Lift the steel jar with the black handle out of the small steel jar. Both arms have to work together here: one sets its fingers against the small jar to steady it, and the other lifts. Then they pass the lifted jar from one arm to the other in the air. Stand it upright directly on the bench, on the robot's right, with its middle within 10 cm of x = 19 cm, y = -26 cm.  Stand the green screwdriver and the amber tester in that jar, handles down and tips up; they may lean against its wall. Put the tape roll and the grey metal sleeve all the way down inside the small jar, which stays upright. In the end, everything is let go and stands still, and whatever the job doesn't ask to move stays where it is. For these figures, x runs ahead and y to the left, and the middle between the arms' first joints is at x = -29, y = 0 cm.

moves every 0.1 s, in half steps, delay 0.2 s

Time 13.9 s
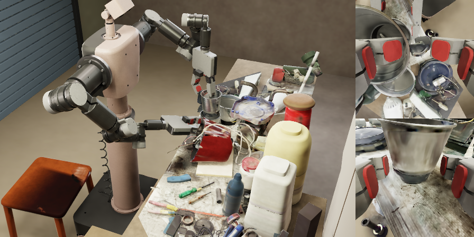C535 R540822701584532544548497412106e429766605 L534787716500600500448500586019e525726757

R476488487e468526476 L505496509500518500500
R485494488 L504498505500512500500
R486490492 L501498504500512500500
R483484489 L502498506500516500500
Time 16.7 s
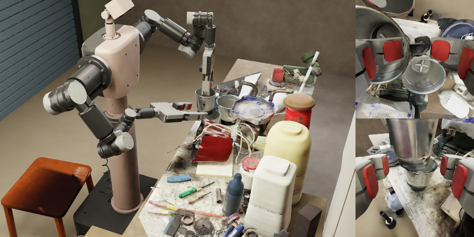C535 R525794695576532557560500420106e428767581 L539786720500600500528500596019e527724761

R499484498 L504496499500510500500e496502489
R497482499499498498500 L504496499500510500500e495502487
R497484499e514486486 L500496496500508500500
R499484498500498500500 L504496499500508500500
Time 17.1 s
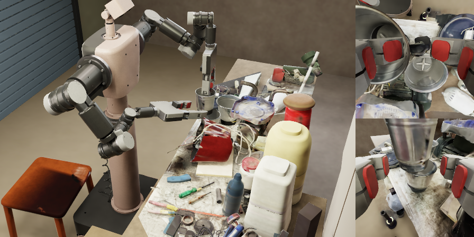C535 R524792695575532558561500421106e430765579 L540785720500600499535500594019e527724761

R499484498 L504498499500508500500
R499486498 L502498499500506500500
R499490498502498499500 L502498499
R499490498
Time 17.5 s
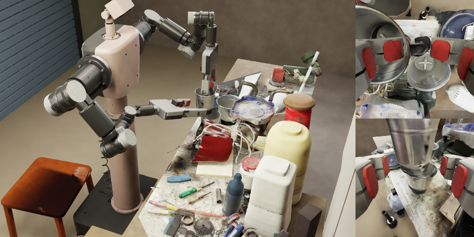C535 R524789695575532558562500421106e433763578 L541785720500600499540501592019e526724760

R501492497 L500498500
R500490500 L500496500e495504487
R499490498 Le495504487
R501490497499498498500
